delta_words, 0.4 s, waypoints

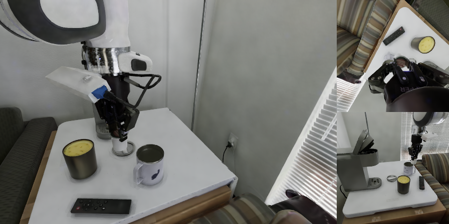R -120 245 345, -1 100 1, -82 -1 57, 36. Camera 442, 2 45 89, 100 -5 0

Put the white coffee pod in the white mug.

R right 76 down 20 away 36 tipnear 1 ccw 2 tipright 1 close 36
